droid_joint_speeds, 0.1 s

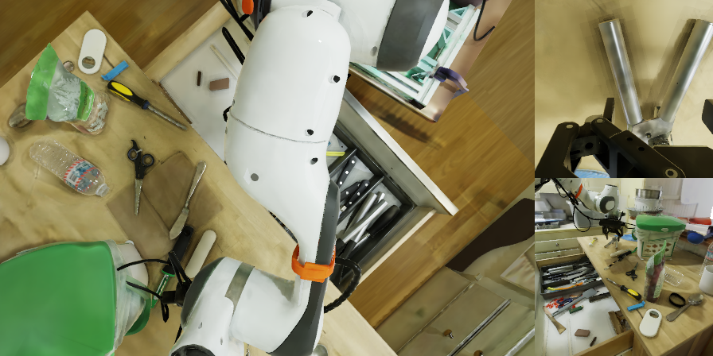R joints -10 44 23 -77 -10 129 -25, 773 121 45, 16 16 -97, -59 81 4, 83. Camera 495 23 771, -3 -2 -100, -53 85 0

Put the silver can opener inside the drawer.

[0.01, 0.05, 0.00, 0.02, -0.02, 0.02, 0.01, 0.06]
